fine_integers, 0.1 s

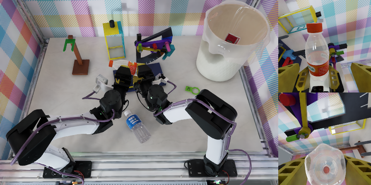R 383 4 203, 93 37 8, -2 26 -97, 53. L 337 64 235, 99 -14 -2, -1 -23 97, 90. Camera -166 -6 948, 50 1 -87, -1 -100 -1
38289,381,20346,-11599,10138,-7553,5296,33749,6412,23501,14487,9841,12656,8976

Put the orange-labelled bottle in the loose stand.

38192,281,20542,-11561,10144,-7591,4610,33739,5978,22253,14764,10027,12627,9076
